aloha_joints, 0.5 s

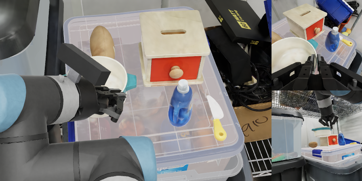R joints -178 -86 100 -141 -124 37, 614 14 397, 51 -55 -66, -73 -68 1, 7. Camera 152 11 999, 62 -5 -79, -7 -100 0
[-3.109, -1.494, 1.746, -2.460, -2.172, 0.641, 0.08]

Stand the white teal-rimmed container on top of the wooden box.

[-3.386, -1.406, 1.558, -2.564, -1.759, 0.161, 0.00]
